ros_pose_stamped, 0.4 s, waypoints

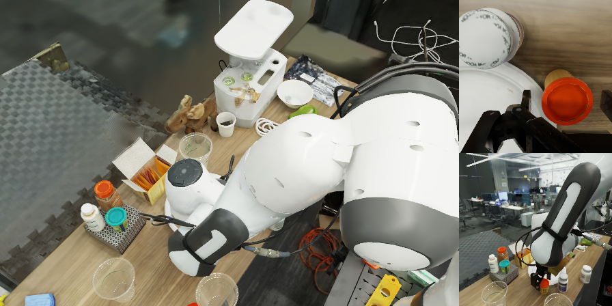R 534 120 47, 0 0 -100, 0 100 0, 71. Camera 242 396 978, 34 -49 -80, -82 -57 0
pose: {position: {x: 0.5343, y: 0.1201, z: 0.0468}, orientation: {x: 0.001, y: -1.000, z: 0.000, w: 0.002}}
gripper: {position: 0.0708}

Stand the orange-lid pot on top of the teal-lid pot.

pose: {position: {x: 0.5346, y: 0.1203, z: 0.0467}, orientation: {x: 0.000, y: -1.000, z: -0.001, w: 0.001}}
gripper: {position: 0.0304}
